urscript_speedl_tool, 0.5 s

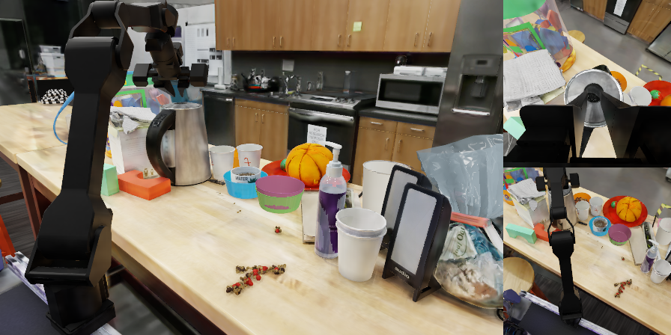R -204 104 922, 4 72 69, 100 0 -5, 19. Camera 357, 0 33 94, 100 0 0

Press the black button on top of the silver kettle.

speedl(in_tool([-0.015, -0.001, 0.027, 0.01, 0.00, 0.00]), a=5)
rq_move(249)
